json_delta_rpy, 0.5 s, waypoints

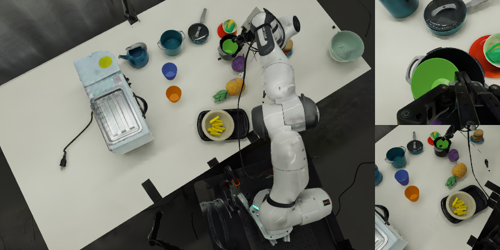R 803 -103 100, 38 52 -77, 62 -76 -20, 4. Camera 182 340 1389, 21 -7 -98, -30 -96 0

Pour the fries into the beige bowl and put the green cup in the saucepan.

{"arm": {"position": {"x": 11.7, "y": -4.0, "z": -12.9}, "rotation": {"roll": -0.1, "pitch": -2.0, "yaw": -0.1}, "grip": 0.22}}
